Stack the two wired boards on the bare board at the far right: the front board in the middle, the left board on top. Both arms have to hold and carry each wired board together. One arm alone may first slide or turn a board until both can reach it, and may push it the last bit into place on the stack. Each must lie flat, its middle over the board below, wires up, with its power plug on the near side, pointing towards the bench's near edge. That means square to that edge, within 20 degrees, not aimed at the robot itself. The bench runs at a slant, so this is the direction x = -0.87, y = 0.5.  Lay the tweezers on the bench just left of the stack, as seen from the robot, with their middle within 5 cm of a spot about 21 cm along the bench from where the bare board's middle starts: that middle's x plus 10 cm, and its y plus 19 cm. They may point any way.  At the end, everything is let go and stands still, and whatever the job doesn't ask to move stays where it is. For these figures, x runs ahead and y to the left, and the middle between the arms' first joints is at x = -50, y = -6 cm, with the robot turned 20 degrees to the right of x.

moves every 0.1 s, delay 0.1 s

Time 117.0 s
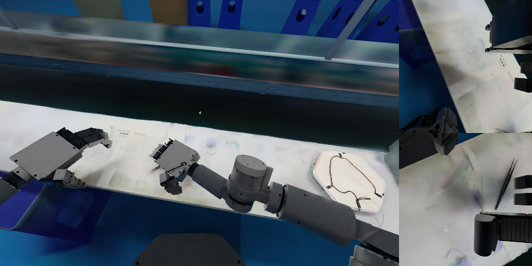C556 R475642305509599491535488407122e577584247 L409624303496600496506504600124e338580202

R482497510506500493500
R491499505503500497500e482499494
R498501501e495503495
hold
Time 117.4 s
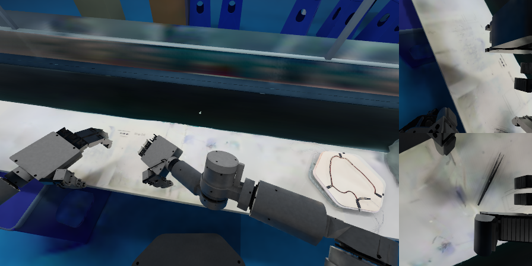C556 R470641308516599498535492407122e566580247 L409624303496600496506504600124e338580202

hold
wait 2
R501503500500498500500
R501506500500496500500
R501512500500493499500
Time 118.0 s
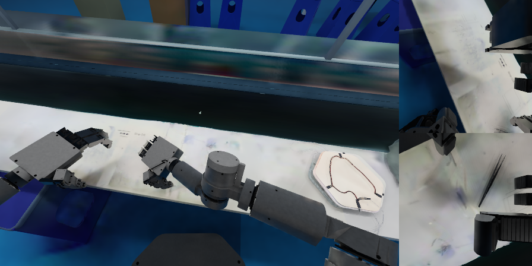C556 R470643308516599498537492408122e566579247 L409624303496600496506504600124e338580202

R501516501500491500500
R501514501500493500500
R501511500500495500500
R503506498500498500485
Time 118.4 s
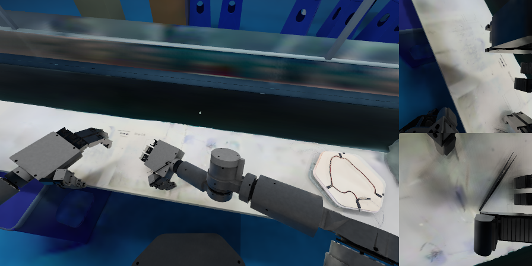C556 R470648308516599500547492412121e566578249 L409624303496600496506504600124e338580202

R504503496501500500486
R506504494501500501488
R507503494501500502485
R508503494502500504490
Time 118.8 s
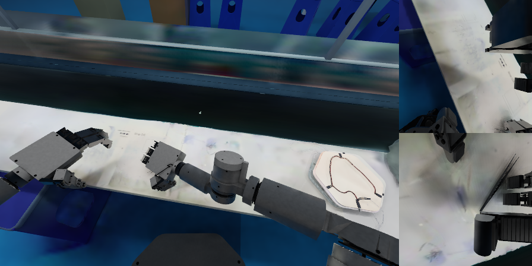C556 R472648306514599502547495412087e569582246 L409624303496600496506504600124e338580202

R508503494503499505486
R508505494504499507484
R506504494504499509486
R506506494504500509486
